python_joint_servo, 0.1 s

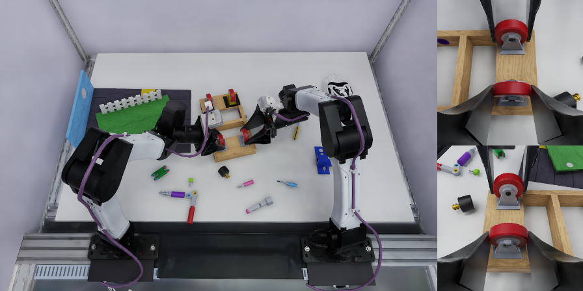R joints 14 129 87 -56 -82 -98, 345 -54 72, -25 96 -15, 97 26 1, 45. L joints -26 101 45 25 45 23, 322 30 77, 23 -90 -38, -97 -25 0, 46. Camera -181 12 955, 48 2 -88, 1 -100 -2
right.servo_j([0.238, 2.250, 1.514, -0.969, -1.424, -1.715])
right.gripper.move(0.045)
left.servo_j([-0.462, 1.755, 0.780, 0.440, 0.782, 0.394])
left.gripper.move(0.046)

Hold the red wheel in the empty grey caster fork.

right.servo_j([0.238, 2.252, 1.516, -0.980, -1.421, -1.721])
right.gripper.move(0.034)
left.gripper.move(0.034)
